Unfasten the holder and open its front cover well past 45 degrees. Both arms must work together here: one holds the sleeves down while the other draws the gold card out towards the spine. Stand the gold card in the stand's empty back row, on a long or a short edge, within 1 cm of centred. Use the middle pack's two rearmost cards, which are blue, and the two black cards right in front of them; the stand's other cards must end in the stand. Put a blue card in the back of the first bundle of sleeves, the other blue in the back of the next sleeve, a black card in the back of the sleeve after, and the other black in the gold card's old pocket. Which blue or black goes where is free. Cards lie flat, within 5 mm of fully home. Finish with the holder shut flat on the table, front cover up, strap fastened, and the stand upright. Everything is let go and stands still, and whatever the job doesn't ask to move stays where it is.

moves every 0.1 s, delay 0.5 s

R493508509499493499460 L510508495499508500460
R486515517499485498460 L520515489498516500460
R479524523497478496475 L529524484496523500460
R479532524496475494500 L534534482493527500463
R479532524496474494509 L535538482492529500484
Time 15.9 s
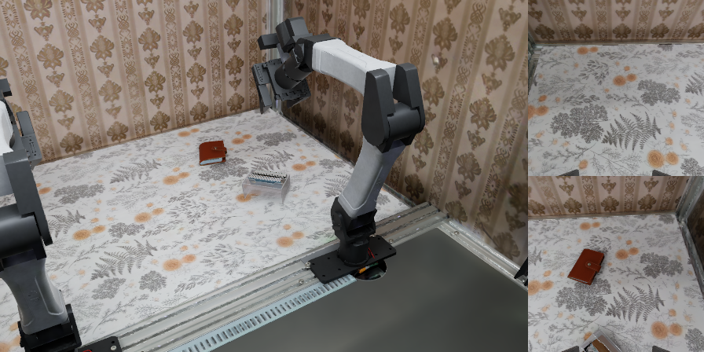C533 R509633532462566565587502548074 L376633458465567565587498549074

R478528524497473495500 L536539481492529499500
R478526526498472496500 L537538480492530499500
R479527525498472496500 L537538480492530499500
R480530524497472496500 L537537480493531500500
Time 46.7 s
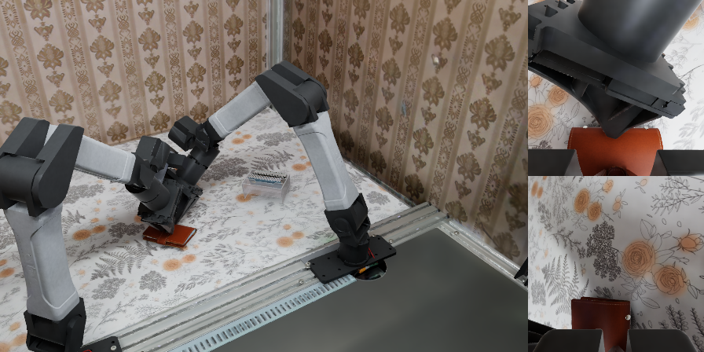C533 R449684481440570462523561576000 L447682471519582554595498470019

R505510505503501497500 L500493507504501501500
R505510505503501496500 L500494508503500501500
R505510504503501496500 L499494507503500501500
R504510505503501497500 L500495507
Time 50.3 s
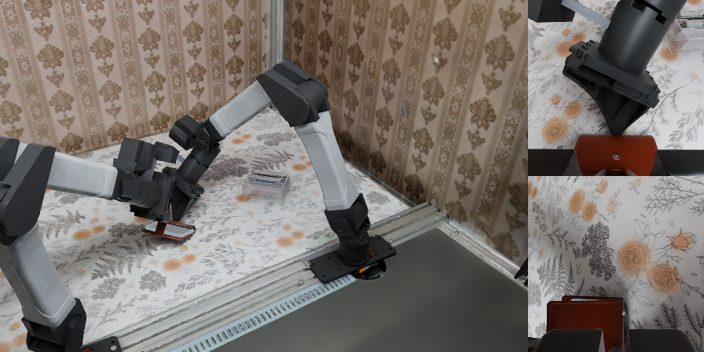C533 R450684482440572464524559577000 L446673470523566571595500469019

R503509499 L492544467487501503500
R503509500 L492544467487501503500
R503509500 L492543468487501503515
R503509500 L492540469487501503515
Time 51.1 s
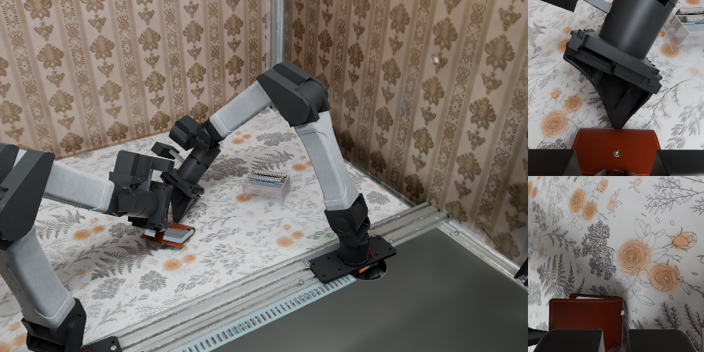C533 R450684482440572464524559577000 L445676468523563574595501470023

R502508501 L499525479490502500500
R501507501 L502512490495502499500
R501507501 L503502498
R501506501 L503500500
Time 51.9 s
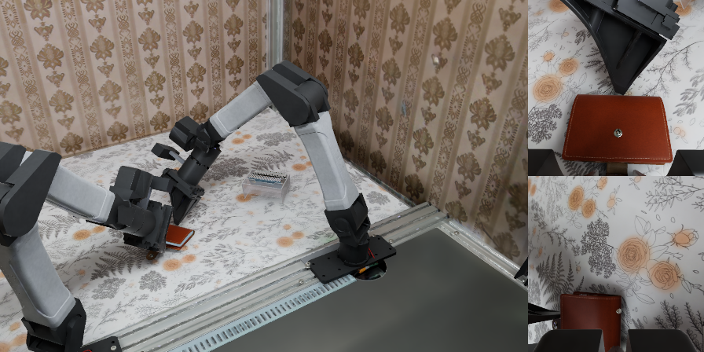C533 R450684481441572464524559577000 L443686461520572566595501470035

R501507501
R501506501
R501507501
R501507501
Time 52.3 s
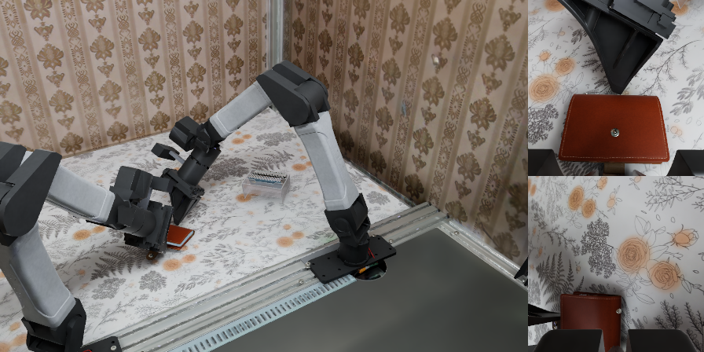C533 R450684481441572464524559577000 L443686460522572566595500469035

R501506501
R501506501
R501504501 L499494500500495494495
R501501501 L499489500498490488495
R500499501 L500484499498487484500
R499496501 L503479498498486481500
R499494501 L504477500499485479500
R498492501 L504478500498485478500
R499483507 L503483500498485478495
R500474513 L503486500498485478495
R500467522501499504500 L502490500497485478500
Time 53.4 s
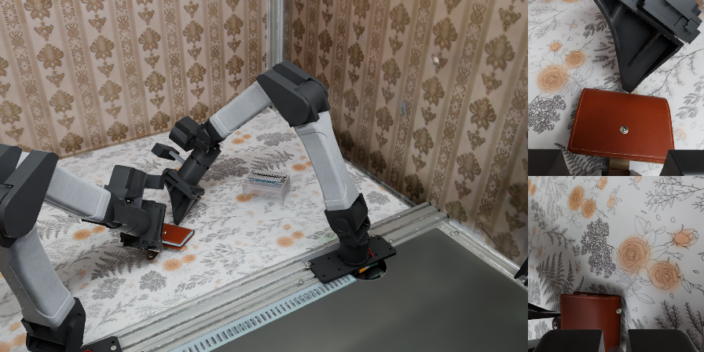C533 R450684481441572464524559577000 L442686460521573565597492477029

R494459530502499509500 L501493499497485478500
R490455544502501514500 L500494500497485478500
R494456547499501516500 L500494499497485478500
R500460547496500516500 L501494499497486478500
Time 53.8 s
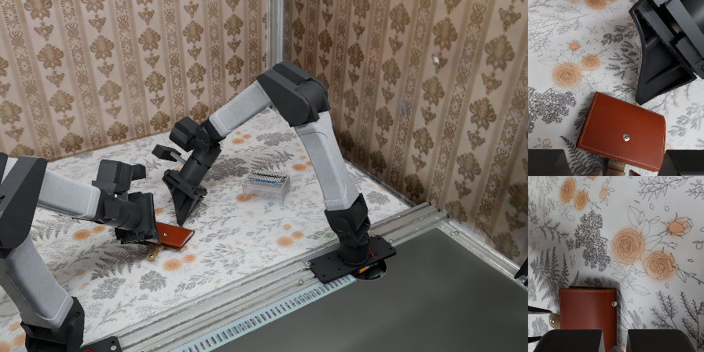C533 R452685481444575464528558577000 L441681460524570568596473493027

R502464546495499516500 L501495499497486479500
R495467536497498517500 L502495499498490484500
R494467536498498518500 L501496499498490484500
R497465538497498518500 L500496499498489483500
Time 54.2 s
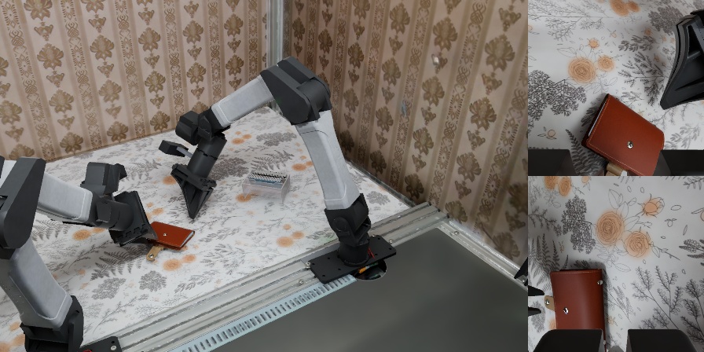C533 R460682486452579462534556576000 L440679461527566570587452512023

R494467536499500517500 L500498498497491486500
R494469539500501518500 L501499497496492487500
R494469534500500516500 L501498499497492488500
R494469534500500517500 L500499499498492488500
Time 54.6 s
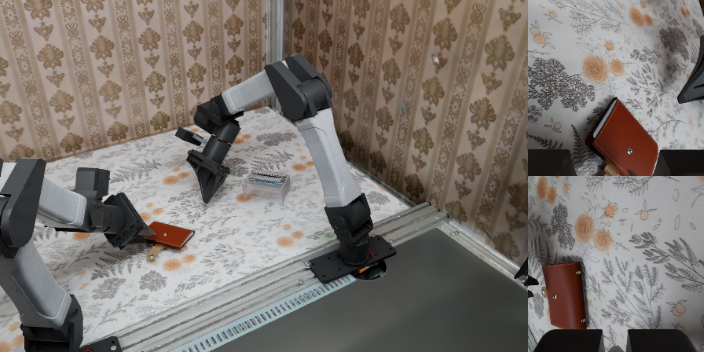C533 R467679497451576457535562570000 L439678462528562573574437525023

R493472533502501516500 L500501498498493489500
R489473527503502516500 L499503497496491487500
R485474521504502515500 L499505498495488483500
R484474517504502514500 L499508498495487482500
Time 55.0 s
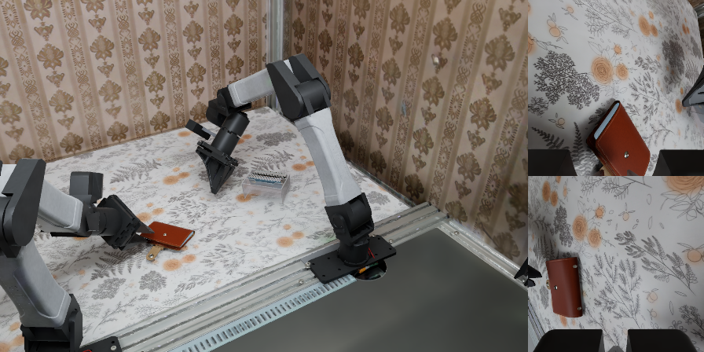C533 R472677504450572452533567566000 L438677463529560575562429533023

R484475516504502513500 L500511497494488482500
R484475516503503513500 L501510495495491486500
R484475515503503512500 L502509496496492488500
R487478513503503511500 L502508497497492489500
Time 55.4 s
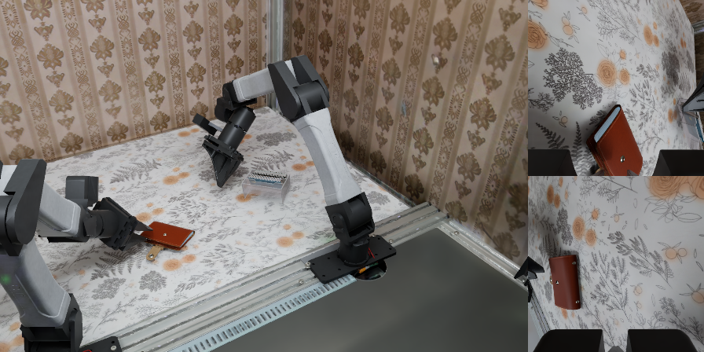C533 R474676509449569450531570564000 L438677463529557576552423538023

R491483508501502508500 L501510497496492489500
R495488504501501505500 L501510496495493490500
R496490503502500503500 L500507497496495493500
R498494501 L500503498498497496500
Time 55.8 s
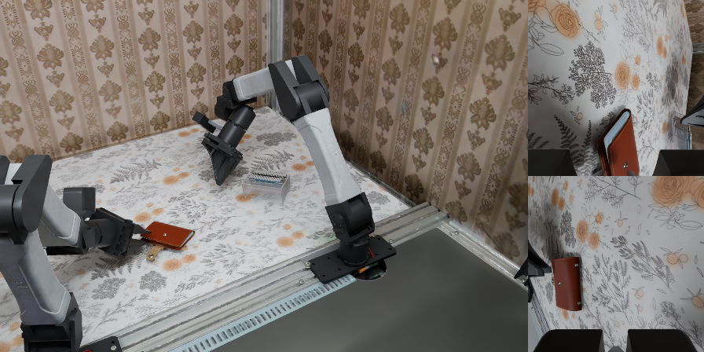C533 R473674510446568450528570565000 L437680464528555579533417546023

R499496501
R500496500 L500501498
R500497500 L500502498
R500497500 L499502498
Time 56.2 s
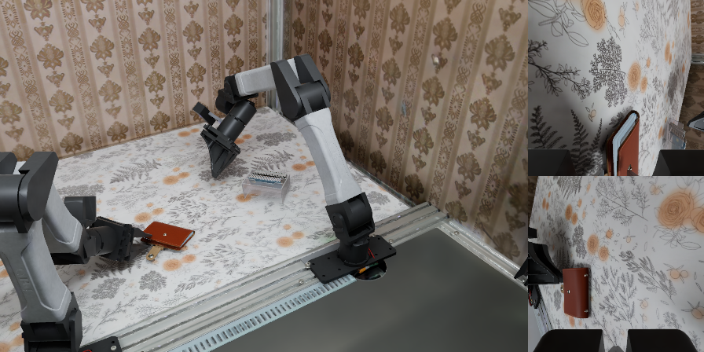C533 R471671512441564451525572565000 L438682464528554579521416550023

R500497500 L499501498
R500497500
hold
hold
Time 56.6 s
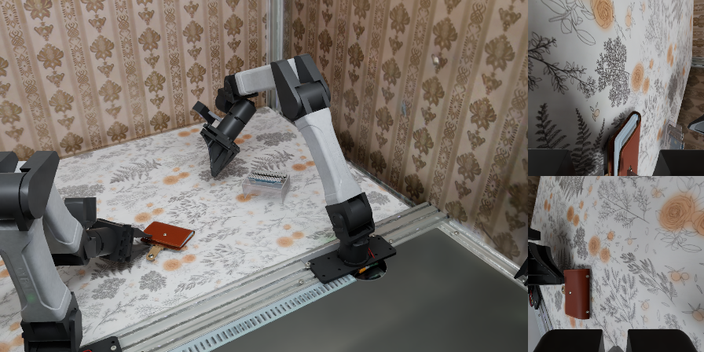C533 R470671513440564451524572565000 L438682464528554579518416551023

hold
hold
hold
L501498502
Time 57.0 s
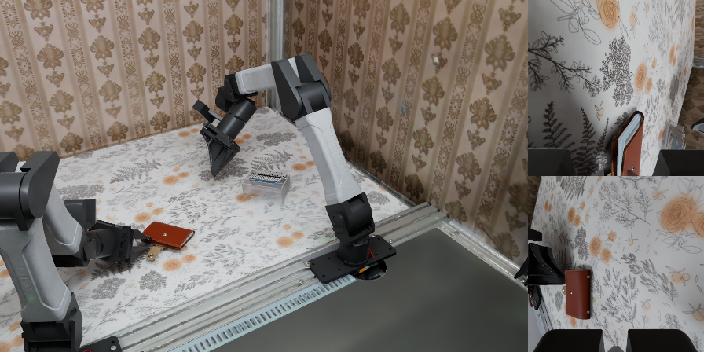C533 R470670513440564452524572566000 L437683463528554579518416552023

L502496504
L502494506
L502493508
L503491512
L503489517503500501500
L504489519503500501500
L504491519
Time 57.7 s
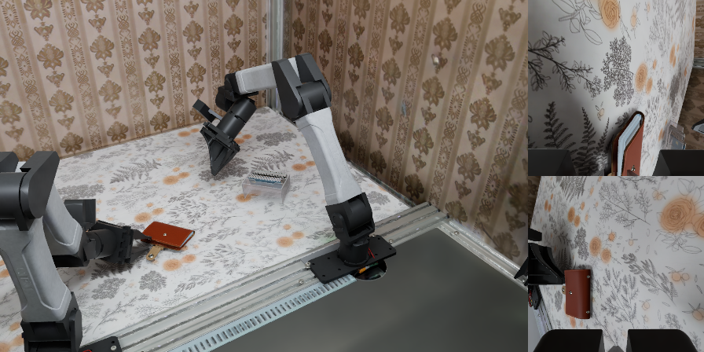C533 R470670513440564452524571566000 L437683463528555579517417552023

L504495518
L504497517
L503497515
L502496512
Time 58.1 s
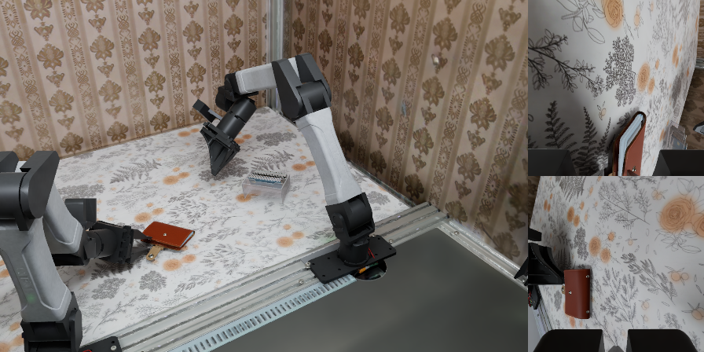C533 R471670513440565452524571566000 L438683464528555578517417553023

L501496510
L501496510
L502495510
L502493511
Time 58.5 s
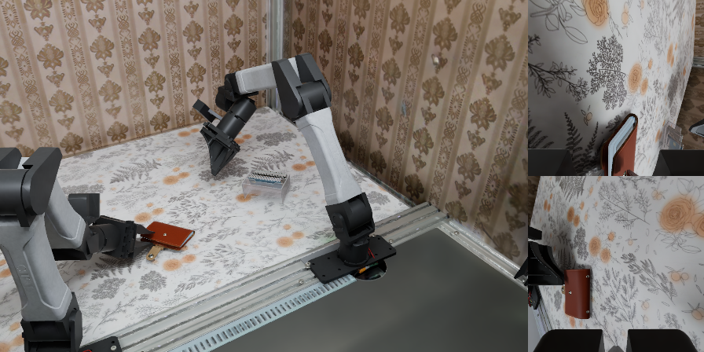C533 R471670513440565452524571566000 L439682466529555578517416552023

L501492510500499501500
L501493507
L501491505500499501500
L501489506
L502487506501500501500
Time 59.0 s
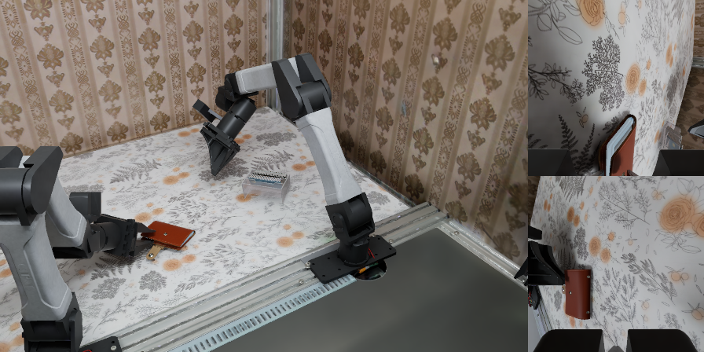C533 R471670513440565452524571566000 L439682468529555579517416552023

L502485507
L502485507503500501500
L501486507504500501500
L500489505503500501500
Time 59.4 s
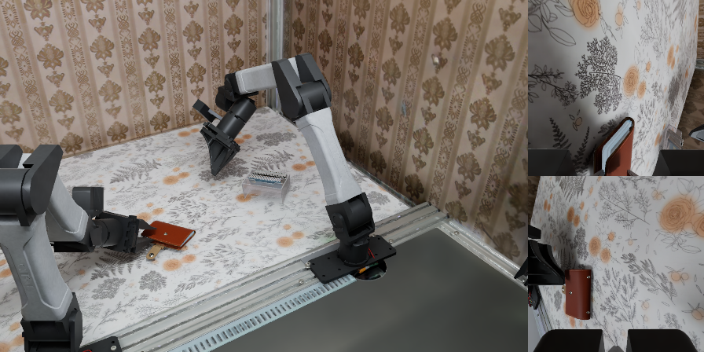C533 R471670513440565452524571566000 L439681469528557577517418554023

L500490505
L501489505503500500500
L501489505504501500500
L501491504503501500500
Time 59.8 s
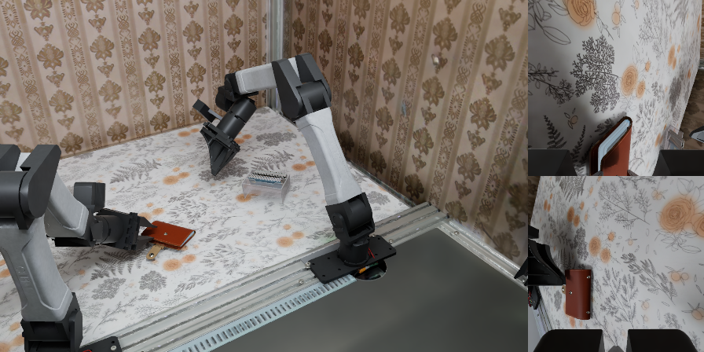C533 R471670513440565452524571566000 L440680469528559576518419556023

L501495502
L500497501
hold
hold
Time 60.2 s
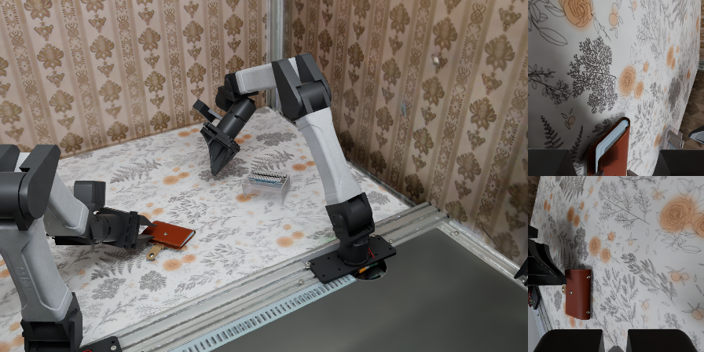C533 R471670513440565452524571566000 L440679470527559576518419556023

hold
L498500495501500500500
L497500490502500500500
L496502485502500499500
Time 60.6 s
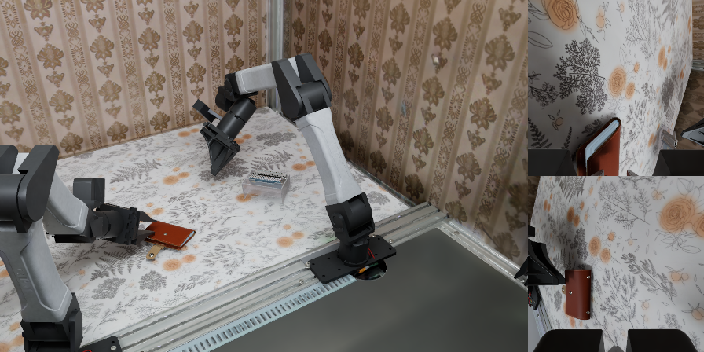C533 R471670513440565452524571566000 L440678471527557578518418554023

L496509479501500499500
L496516479499501499500
L497518480499501498500
L499520483500502498500
L499524483
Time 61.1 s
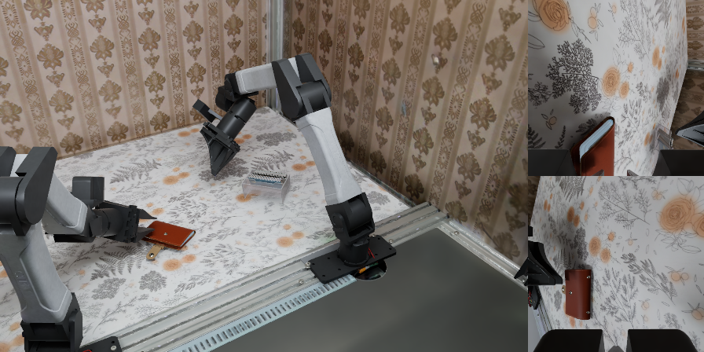C533 R471670513440565452524571566000 L440675471527554579518416551023

L500526483495502499500
L500523484494501499500
L502518490495501499500
L503517493495501499500
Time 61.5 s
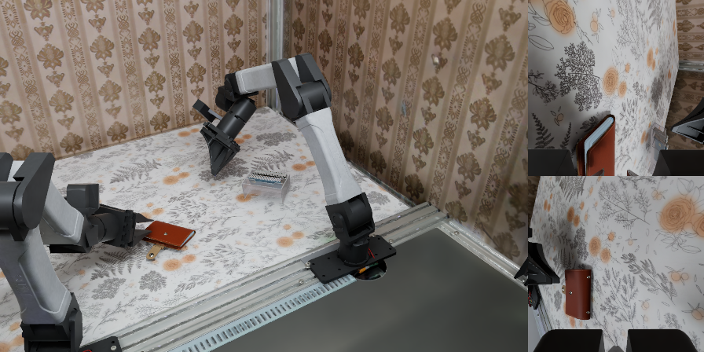C533 R471670513440565452524571566000 L438675469527549583517413546023

L504516496495501499500
L503513500496501499500
L504510503
L504507507
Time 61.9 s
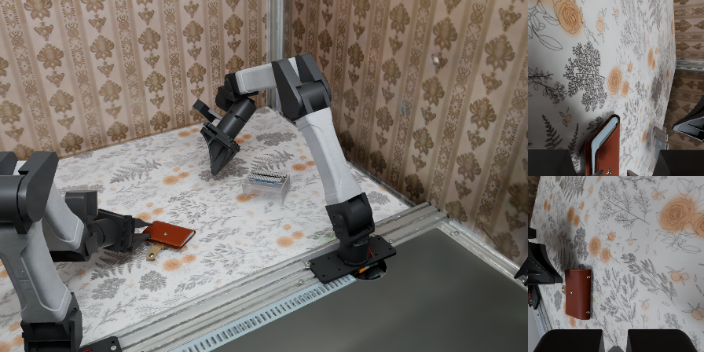C533 R471670513440565452524571566000 L438677468527548583517412545023

L504505506
L503505506
L503506505
L503506505
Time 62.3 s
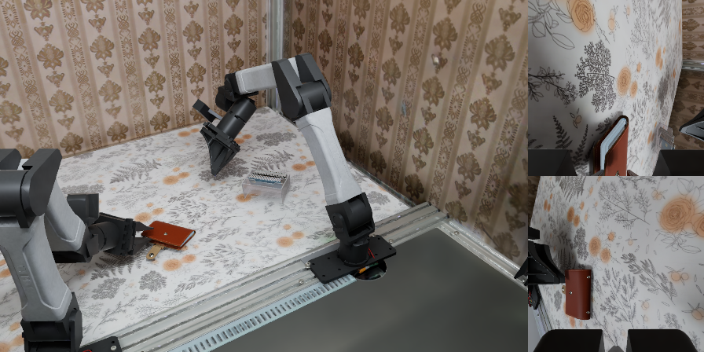C533 R471670513440565452524571566000 L438680467528551582517414548023

L502507502
L501507500
L500507500
L500507500
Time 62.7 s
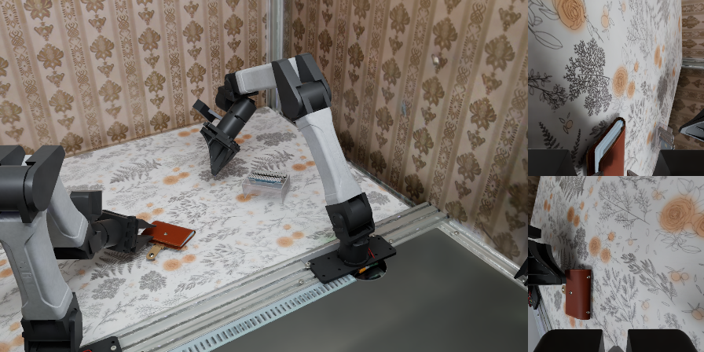C533 R471670513440565452524571566000 L439680470529550582517413547023

L500507500
L500506499
L500503499
hold
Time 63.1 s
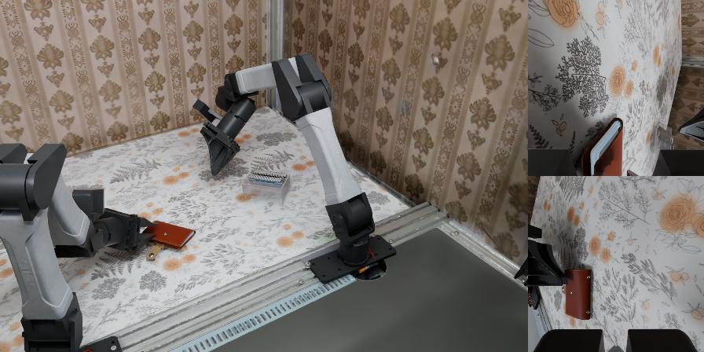C533 R471670513440565452524571566000 L440680471529550581517413547023

hold
hold
hold
hold
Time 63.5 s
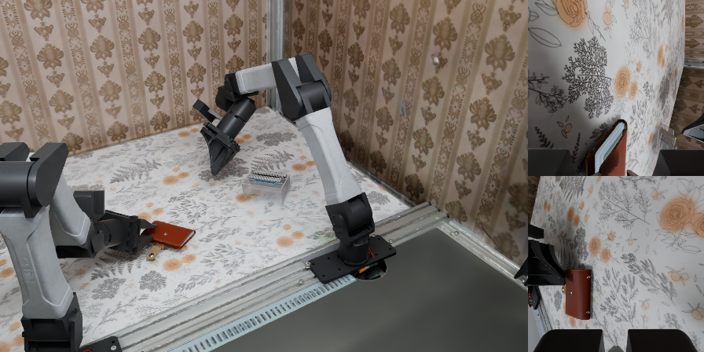C533 R471670513440565452524571566000 L440681471529551581516414548023

L501497500
L501494501498500501500
L501491503497500501500
L502488505497500502500
L502485506498500502500
L502483508499500502500
L501480510500500502500
L501479511500500503500
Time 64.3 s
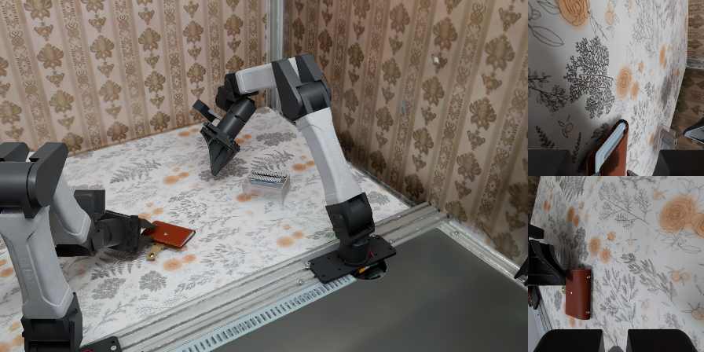C533 R471670513440565452524571566000 L440681471529553580516415551023

L501479511500500503500
L501479511500500503500
L500482509
L500485507503500502500
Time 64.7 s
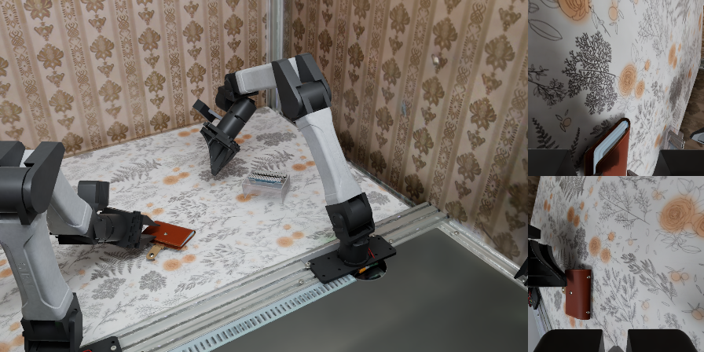C533 R471670513440565452524571566000 L441681471528559575517419557023

L499488504503501501500
L499489502
L499489503503501501500
L499489503503500501500
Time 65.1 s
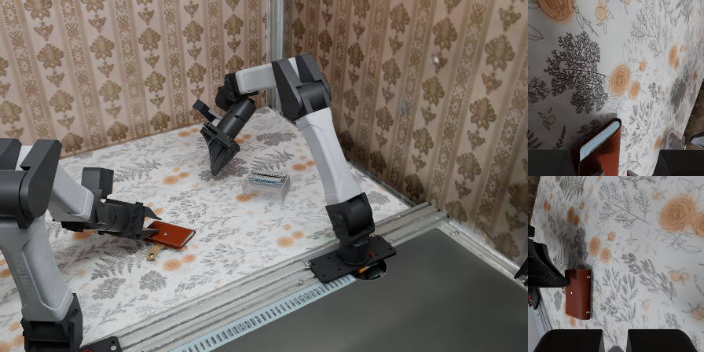C533 R471670513440565452524571566000 L442678473527564572519423561023

L499490503503500501500
L499494502
L499498500
hold
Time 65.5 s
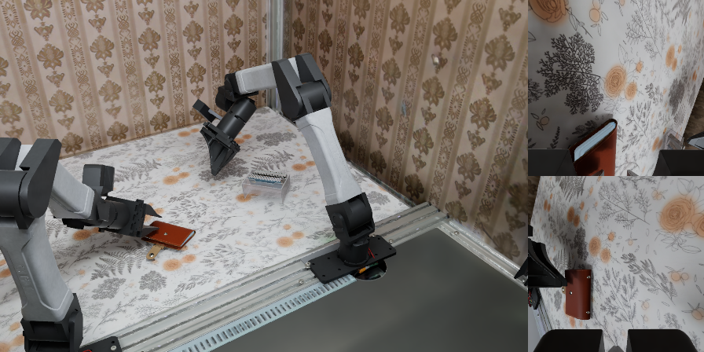C533 R471670513440565452524571566000 L442677474526564572519424562023

hold
hold
hold
hold
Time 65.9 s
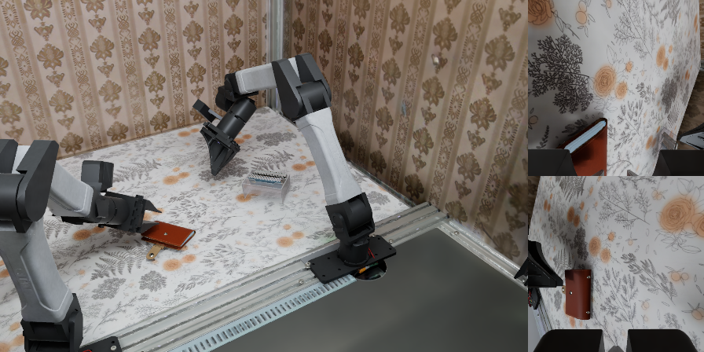C533 R471670513440565452524571566000 L442674475526563573519422560023

L497503491502500499500
L494505482505500498500
L492510474506500498500
L492520468502501497500
L496523471500502497500
L498523475500503497500
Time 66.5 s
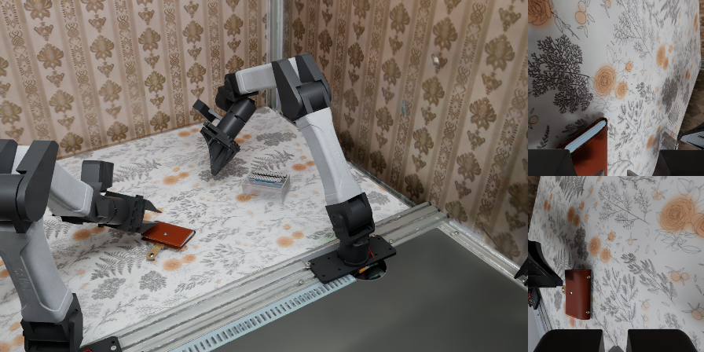C533 R471670513440565452524571566000 L442674475526563573520422559023

L500522479501503497500
L501525481500502496500
L502527482496502497500
L503525483493502497500
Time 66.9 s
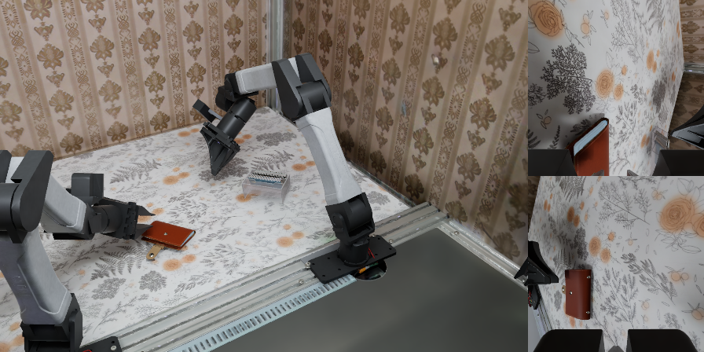C533 R471670513440565452524571566000 L439673471525555580519416551023

L504518489494502498500
L505515494495502498500
L505515498495501498500
L506512501496501498500
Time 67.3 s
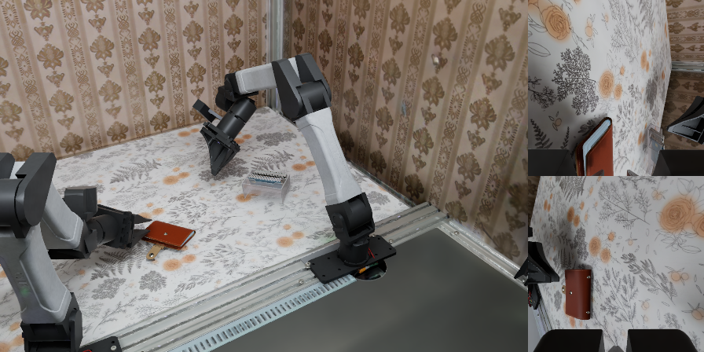C533 R471670513440565452524571566000 L437676468526547584518412544023

L506508505497501498500
L506504509
L506504509
L506506508
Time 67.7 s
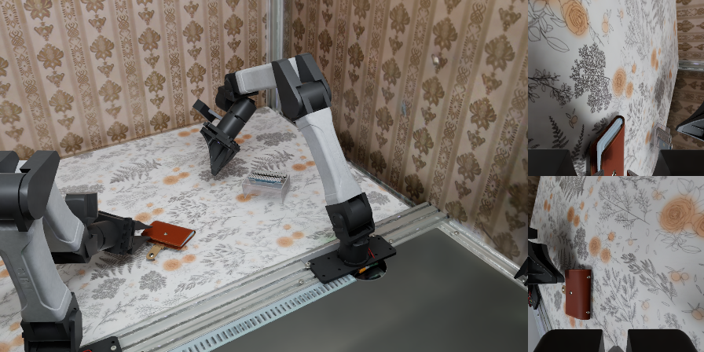C533 R471670513440565452524571566000 L438679467527549583517413546023

L505507504497500498500
L503507502498499498500
L502506501498499498500
L502506500497499498500
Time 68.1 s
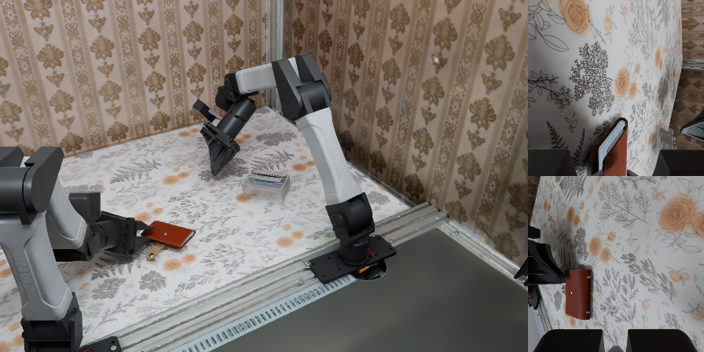C533 R471670513440565452524571566000 L439680469528550582518413547023

L503505499497499498500
L503503500497499498500
L503502500497499498500
L502500501498499498500
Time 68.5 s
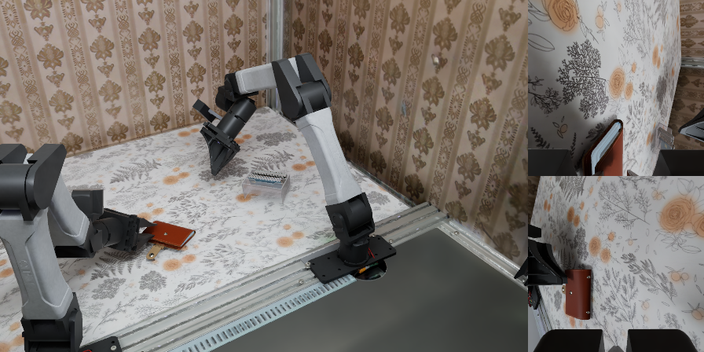C533 R471670513440565452524571566000 L440680471528550582518413546023

L502497501
L502497501
L502497501
L502498501
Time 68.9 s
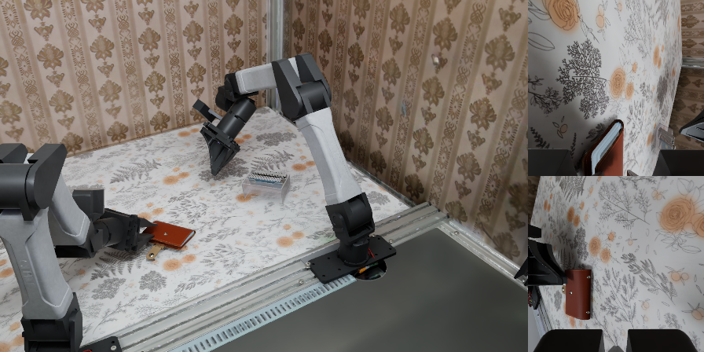C533 R471670513440565452524571566000 L440680471528551582518414547023

L502499500
L502499500
L502500500
L502500500
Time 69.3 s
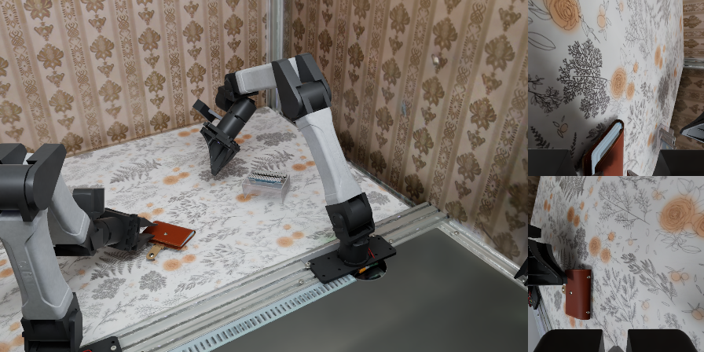C533 R471670513440565452524571566000 L440680471528551581518414548023

hold
hold
hold
hold
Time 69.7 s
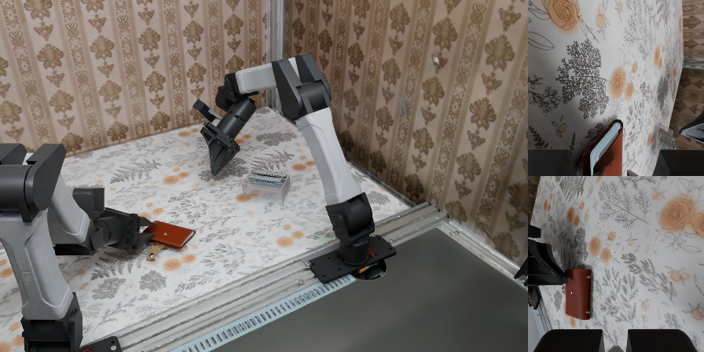C533 R471670513440565452524571566000 L440680471528551581518414548023

L500503500
L500506499
L500509499
L499514496
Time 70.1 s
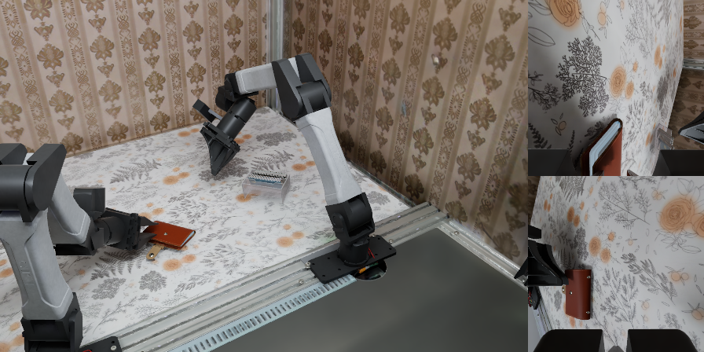C533 R471670513440565452524571566000 L440680471528551581516414548023

L500515495496501500500
L500513496496501500500
L500512497497500500500
L500510499
L500508499
